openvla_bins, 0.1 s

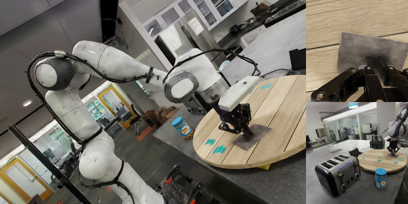R 321 107 540, 64 77 9, -74 64 -19, 15. Camera 432, -62 -77 -15

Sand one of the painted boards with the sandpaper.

125 130 127 128 128 127 42
